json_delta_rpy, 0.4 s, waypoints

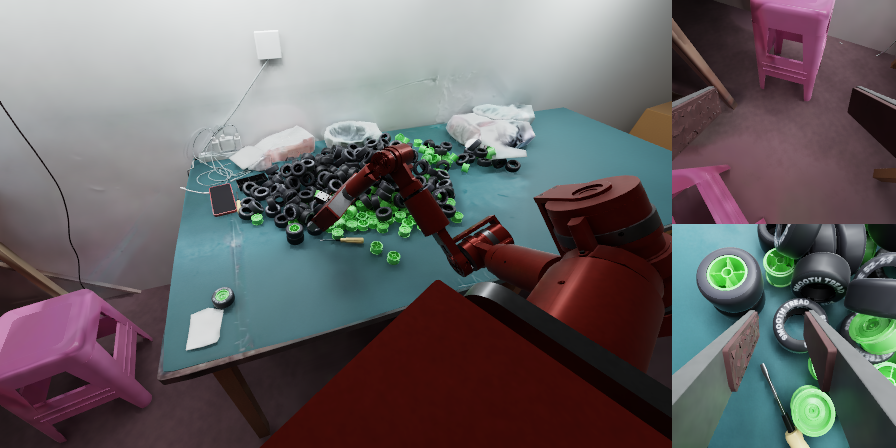R 600 -413 51, 55 21 -81, 35 -94 0, 32. L 548 409 -123, 76 2 -65, 2 -100 0, 94. Base. Head -42 42. Camera 96 -39 611, 55 -50 -67, -67 -74 0

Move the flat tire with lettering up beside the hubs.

{"right": {"position": {"x": 11.0, "y": 3.8, "z": -29.6}, "grip": 0.31}, "left": {"position": {"x": -0.1, "y": 0.2, "z": 0.0}}, "head": {"pan": 0.0, "tilt": -0.1}}
